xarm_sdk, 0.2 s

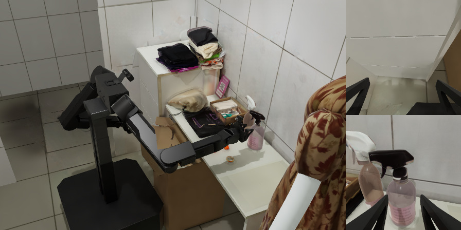R 678 -527 167, 99 14 -7, 14 -99 -1, 47. L 317 264 -204, 85 8 -52, 0 -99 -15, 100. Base. Camera -343 -1622 1239, 38 73 -56, 89 -46 0
right.set_servo_cartesian([677.8, -526.6, 166.9, -174.6, -85.7, 2.4])
right.set_gripper_position(400)
left.set_servo_cartesian([317.1, 263.6, -203.8, -163.6, -57.2, -13.9])
left.set_gripper_position(846)
base.move(0.0, 0.0, 0.0)

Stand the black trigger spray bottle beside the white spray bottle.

right.set_servo_cartesian([672.0, -528.1, 169.2, -176.4, -85.6, 4.2])
right.set_gripper_position(403)
left.set_servo_cartesian([317.1, 263.4, -204.0, -163.6, -57.2, -13.9])
